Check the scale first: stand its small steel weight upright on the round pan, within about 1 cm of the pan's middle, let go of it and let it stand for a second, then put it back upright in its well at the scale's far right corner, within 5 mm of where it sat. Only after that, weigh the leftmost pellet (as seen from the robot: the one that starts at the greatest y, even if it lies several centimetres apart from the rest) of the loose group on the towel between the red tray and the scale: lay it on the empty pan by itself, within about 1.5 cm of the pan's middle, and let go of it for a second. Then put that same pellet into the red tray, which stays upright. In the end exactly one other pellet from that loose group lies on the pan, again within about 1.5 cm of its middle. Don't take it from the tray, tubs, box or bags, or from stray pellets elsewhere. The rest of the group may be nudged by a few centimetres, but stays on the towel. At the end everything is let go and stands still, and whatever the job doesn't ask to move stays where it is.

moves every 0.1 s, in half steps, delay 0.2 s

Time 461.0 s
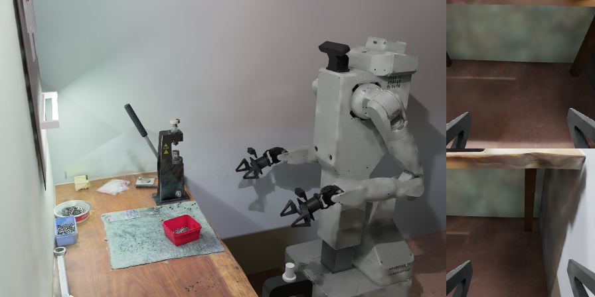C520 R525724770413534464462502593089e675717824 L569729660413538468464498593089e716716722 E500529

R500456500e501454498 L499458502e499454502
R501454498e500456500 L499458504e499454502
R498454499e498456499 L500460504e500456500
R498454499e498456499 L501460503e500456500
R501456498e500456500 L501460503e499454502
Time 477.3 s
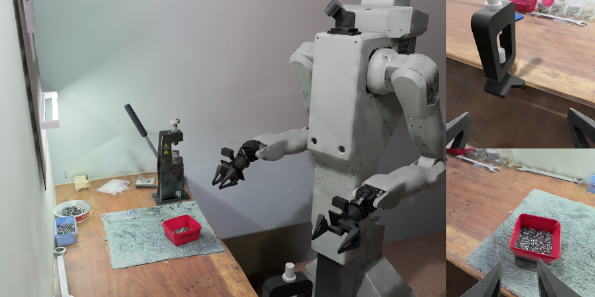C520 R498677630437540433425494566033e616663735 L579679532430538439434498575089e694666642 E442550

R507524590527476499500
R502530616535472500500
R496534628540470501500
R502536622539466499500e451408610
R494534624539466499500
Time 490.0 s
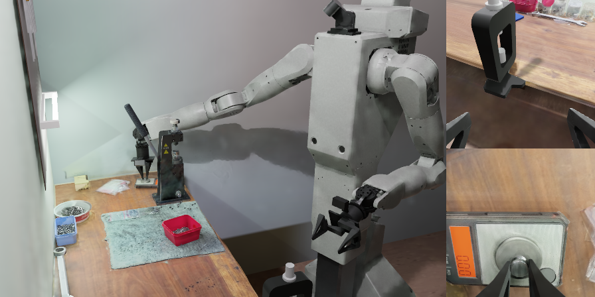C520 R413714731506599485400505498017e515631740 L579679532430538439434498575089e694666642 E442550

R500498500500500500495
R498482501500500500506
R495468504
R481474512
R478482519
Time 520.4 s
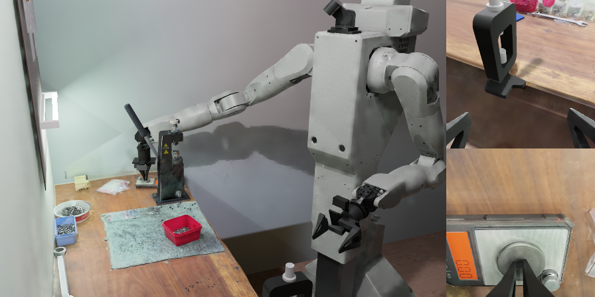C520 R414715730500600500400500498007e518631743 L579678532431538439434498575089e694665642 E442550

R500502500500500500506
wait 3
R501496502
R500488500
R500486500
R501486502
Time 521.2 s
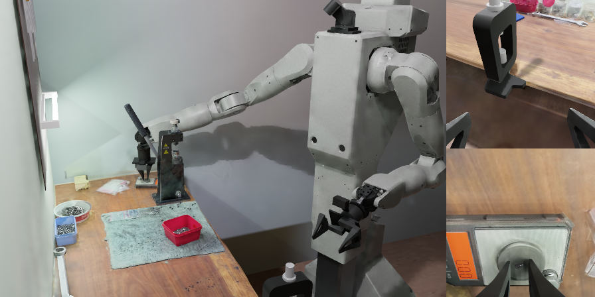C520 R414715730500600500400500498017e518631743 L579678532431538439434498575089e694665642 E442550

R502492506
R501500504
hold
R502504501
R502508499
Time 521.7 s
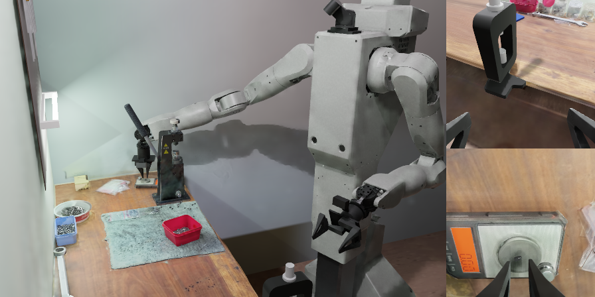C520 R414712730500600500400500498017e518630745 L579678532431538439434498575089e694665642 E442550

R502516501
R500518500
R501518502
R501514496
R498512494
R498510499
R499510498
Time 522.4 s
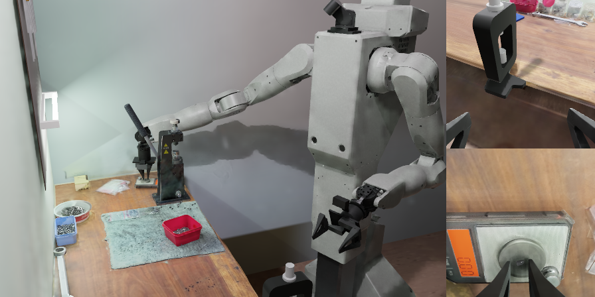C520 R414714731500600500400500499017e518631744 L579678532431538439434498575089e694665642 E442550

R499508498
R499506498
R499504498
R501506498
R499506498
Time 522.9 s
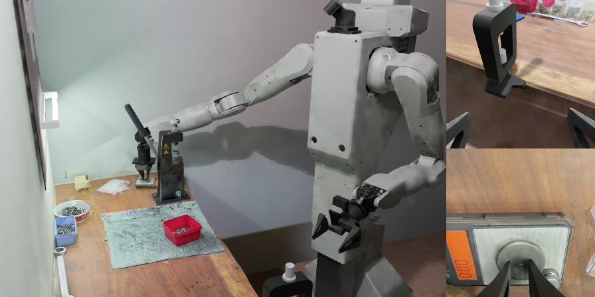C520 R414715731500600500400500499017e518631743 L579678532431538439434498575089e694665642 E442550

R499504498
R501506498
R501504498
R501504498
R502504499
R502504499
R500504500
hold
hold
R499504498
R500504500
hold
R502504499
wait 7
R500502500500500500495
R500500500500500500495
R500502500500500500494
R498500501500500500495
R499500502502500499495
R500502500500500500495
R501502502500498500495
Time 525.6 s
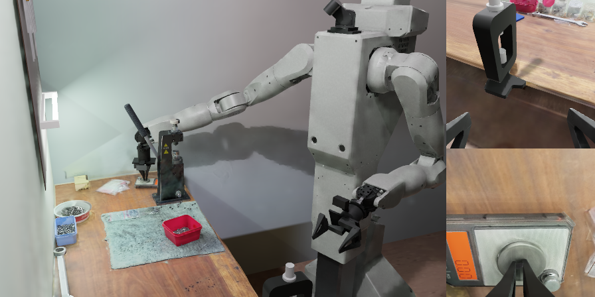C520 R414715731500600500400500498007e518631743 L579678532431538439434498575089e694665642 E442550

R501502502502500499495
R498502501500500500506
hold
hold
hold
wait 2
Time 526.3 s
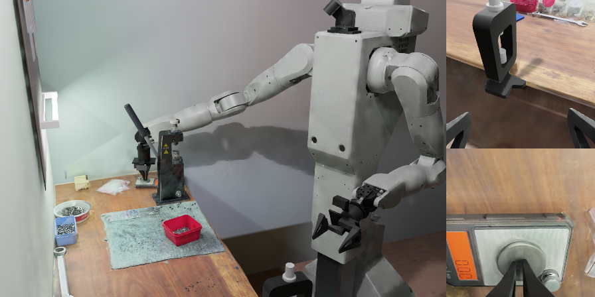C520 R414715731500600500400500498007e517631743 L579678532431538439434498575089e694665642 E442550

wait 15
R500488500501496496500
R502472501502494493500
R501448510501490489500
R497430520502486487500
R503438560504484484500
R511458588503480482500
R534484598505480480500
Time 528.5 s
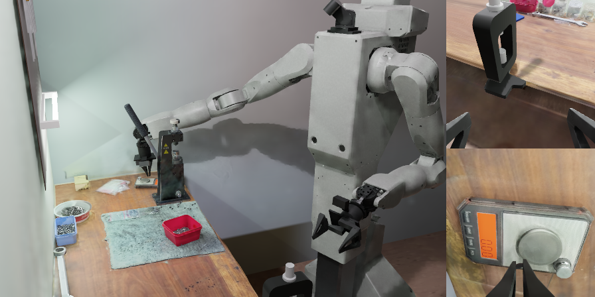C520 R418709733512599502401512488007e516628745 L579678532431538439434498575089e694665642 E442550

R551498590504484478500
R559500562500482492500
R562502541495480505500e554444607
R573500529493476512500e568426628
R583494528492470515500e576412636
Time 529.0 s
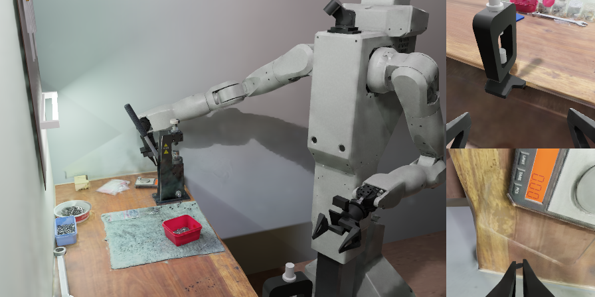C520 R426705750525597505407525474007e516622751 L579678532431538439434498575089e694665642 E442550

R583492522492470515500e576414628
R586496511490470515500e576418620
R584498503491472513500e570424607
R587498498491470513500e573430602
R588496496489470513500e578436598
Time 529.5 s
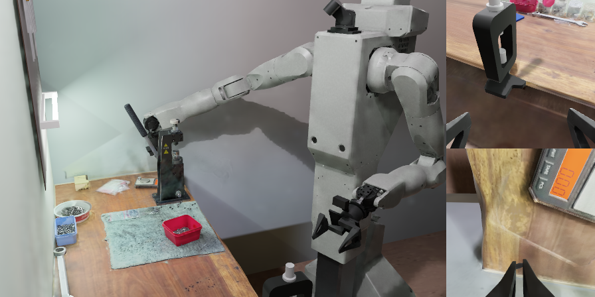C520 R431706754519598505407520468007e523617762 L579678532430538439434498575089e694665642 E442550

R607494488488464516500e603448606
R626494483485458519500e635470607
R652496473482450524500e673492611
R673492465479442529500e708510609
R705496452476436532500e744528605
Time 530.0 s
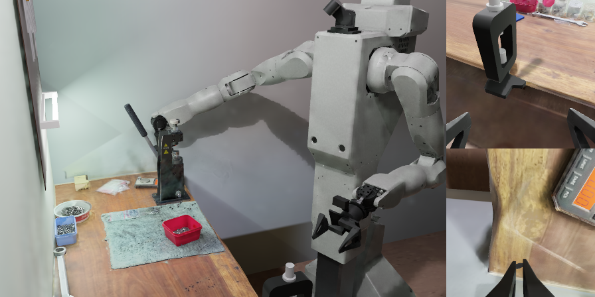C520 R437705754515599504409515461007e529614770 L579678532430538439434498575089e694665642 E442550

R727492441474432534500e774538598
R736482424481444528500e769546581
R739472406490456522500e757552562
R730466386496470516500e729558536
R713464370501480510500e695566513
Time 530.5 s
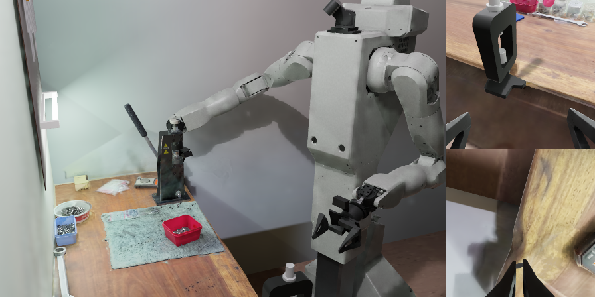C520 R455709745507600497419504441007e549619778 L579678532431538439434498575089e694665642 E442550

R683464354506490507500e649572491
R650466341507498502500e601572473
R610470331506502500500e540564464
R560478339501504498500
R502478370501504502500
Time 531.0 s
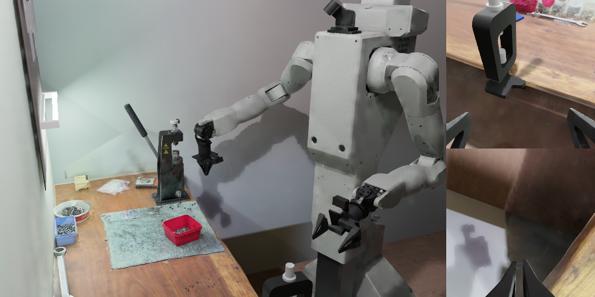C520 R490707722507600503425507435007e572630779 L579678532430538439434498575089e694665642 E442550

R473472385502506508500
R473474379496508509500e410508470
R474476374491510513500e412504469
R453472382494510516500
R445470383492512517500
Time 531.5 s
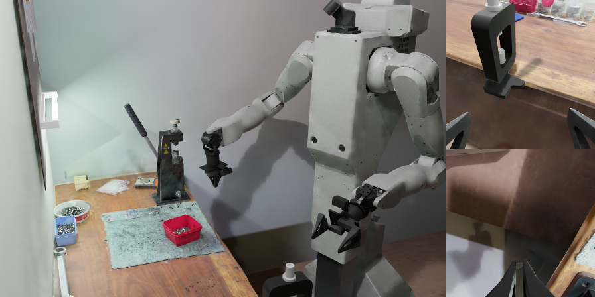C520 R496706689508600502421508440007e563640769 L579678532430538439434498575089e694665641 E442550

R444472372490514515500e424532432
R445478366489516514500e420530425
R437474362490516515500e417530414
R426468353489518518500e417534401
R421466342487518518500e420538388
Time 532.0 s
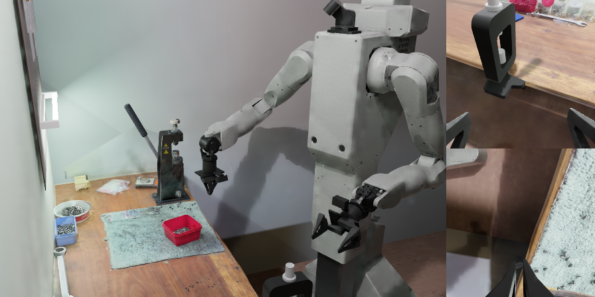C520 R490703665500600497416499446007e549644757 L579678532430538439434498575089e694665641 E442550

R420466332487520518500e423542372
R422466323487520518500e430546360
R422464317485520519500e437546347
R422462318485520519500e443544346
R425462322487520518500e450540344
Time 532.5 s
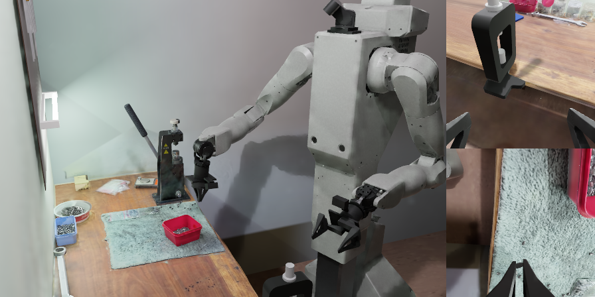C520 R480700644492599493412489454007e539650741 L579678532430538439434498575089e694665641 E442550

R432476338488518516500e464538354
R442490358487514514500e480534366
R460510399490510509500e498532401
R482524447494504502500
R499528488
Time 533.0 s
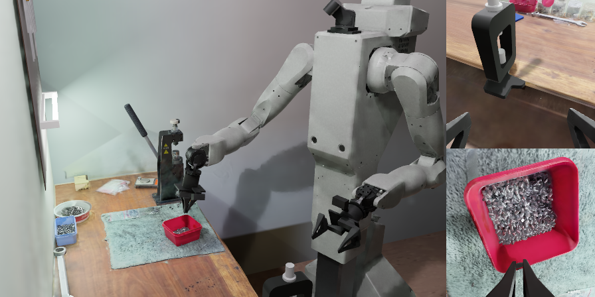C520 R469699617481597488409477464007e533656719 L579678532430538439434498575089e694665641 E442550

R493526506
R493512506
R495504504e511510495
R495498504e509510495
R498500501
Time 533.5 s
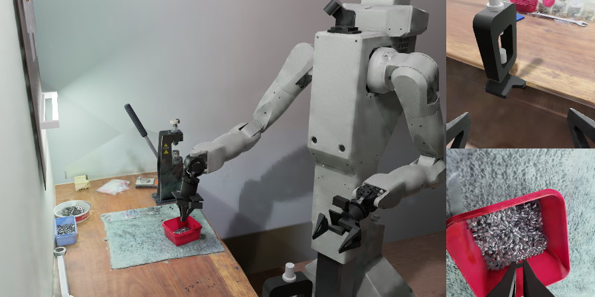C520 R468703612480597487409477465007e534659711 L579678532431538439434498575089e694665642 E442550

hold
hold
R499500502
R499502502
hold
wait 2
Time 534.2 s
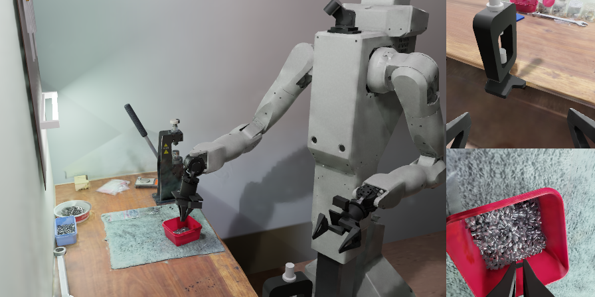C520 R467703612480597486409476465007e536660710 L579678532431538439434498575089e694665642 E442550

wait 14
R502512499
R501524498
R503540495
R505552495
R507550494e531524477
R509546493e533524476
R510536491
R510524493
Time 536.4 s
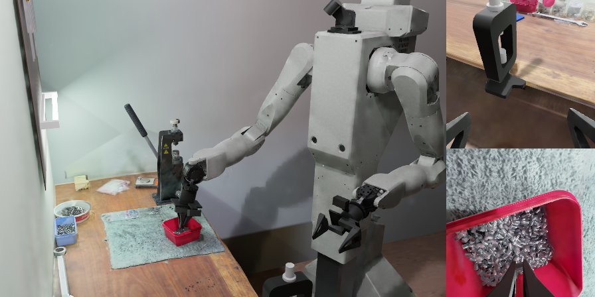C520 R466710612479597487409476465007e539662708 L579678532431538439434498575089e694665642 E442550

R503512497
R501506498
R500506500
R500504500
hold
R500504500
R499504498
R501504498
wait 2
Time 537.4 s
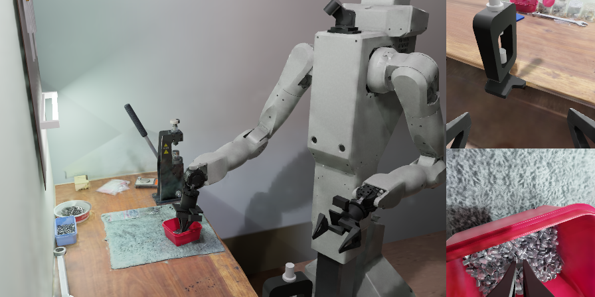C520 R467715611480597486409476466007e542664706 L579678532431538439434498575089e694665642 E442550

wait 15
R500502500500500500518
R500502500500500500518
R501504502500500500512
R501504502
R501504502
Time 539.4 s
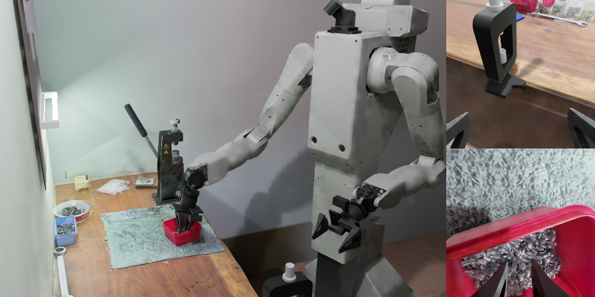C520 R467715610479597486409476466022e542664706 L579678532431538439434498575089e694665642 E442550

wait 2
R500490500499498502500
R500474500499496504500
R500452500498490509500
R494434502498488513500
R496418516496484516500
R500412529497480518500
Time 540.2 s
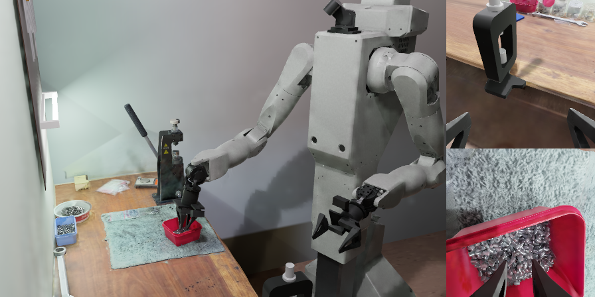C520 R468709610478596484411473462023e541663709 L579678532431538439434498575089e694665642 E442550

R506450559497482518500
R505490555499490511500
R517520566500490508500
R518520547499490504500
R518518557500488506500
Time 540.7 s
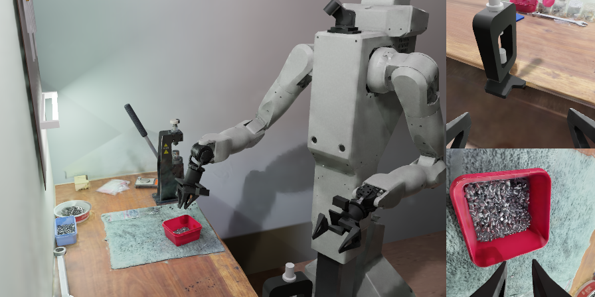C520 R467694619467592478421461452023e540659724 L579678532430538439434498575089e694665642 E442550

R516520570502486506500
R512518578512482492500
R520530577526478476500
R511524568528476473500
R497514561525478478500
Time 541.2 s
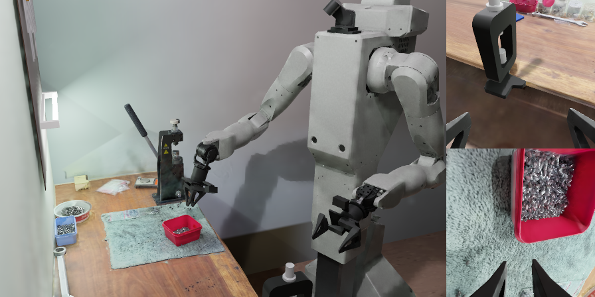C520 R474700635475594479427467440023e544654738 L579678532430538439434498575089e694665642 E442550

R497516555524482481500
R501518548522484481500
R499518532515488485500
R497518518508492491500e469476507
R498518509e474476512
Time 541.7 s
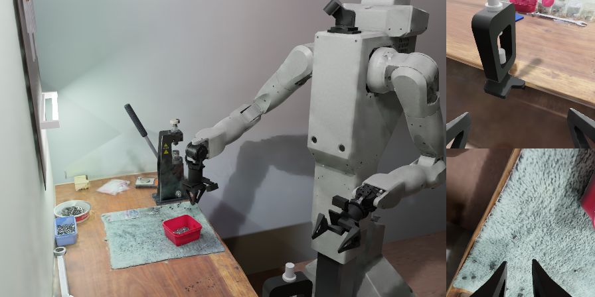C520 R476705649497600498435497424023e535647743 L579678532430538439434498575089e694666641 E442550

R491516511
R483516505
R494522500
R499520496e492496500
R503520495e490494501
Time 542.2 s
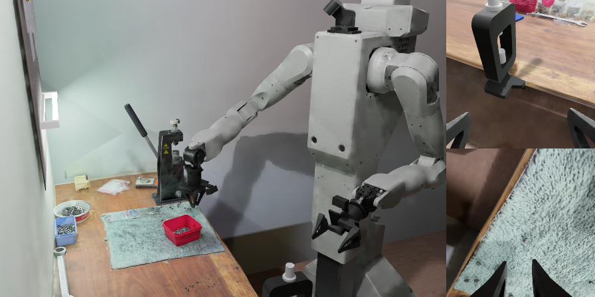C520 R476709652500600501437501422023e532644744 L579678532430538439434498575089e694666641 E442550

R499510496
R486498502
R489496497
R493498498
R495500497
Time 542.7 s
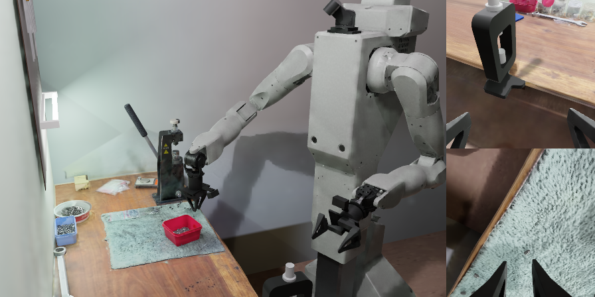C520 R478713651501600501438501422023e531643744 L579678532430538439434498575089e694666641 E442550

R495500497
R496500499
hold
hold
hold
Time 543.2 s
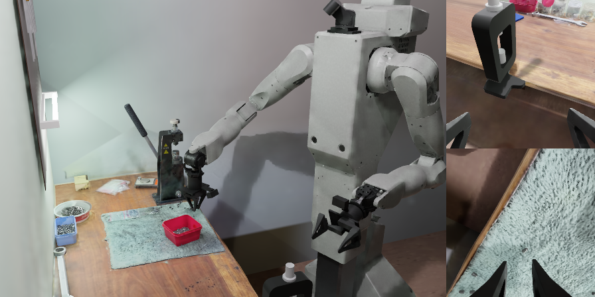C520 R477712651501600500438501422023e531643744 L579678532430538439434498575089e694666641 E442550

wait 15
R499508498500512500500
R498514499500526500500
R498520499499530498500
R505524496499530498500
R505524496499530498500e505514490
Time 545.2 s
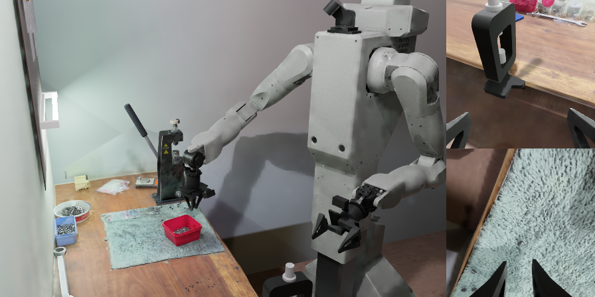C520 R475712651499600500431500428023e531644743 L579678532430538439434498575089e694666641 E442550

R503522497499530498500e504510493
R502522501501528498500
R500520500502528499500
R505518496499516498500
R508518498
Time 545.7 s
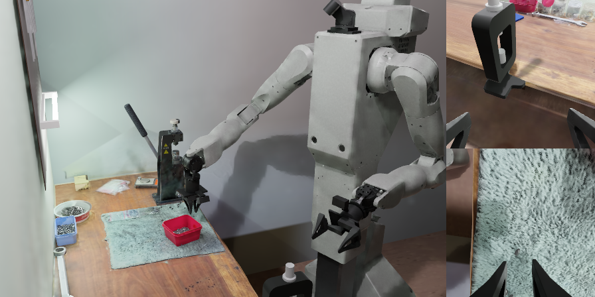C520 R474716651499600500412500452024e533647741 L579678532430538439434498575089e694666641 E442550

R506516500
R504516501
R504516499
R506516498e496500501
R506516500e494498502
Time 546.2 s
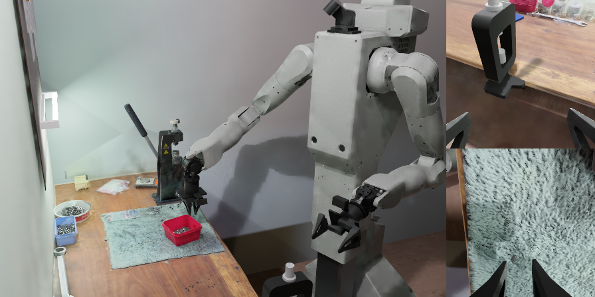C520 R474718651500600500410500456024e535649739 L579678532430538439434498575089e694666641 E442550

R505514503
R499512504
R499514502
R499516502
R500500500
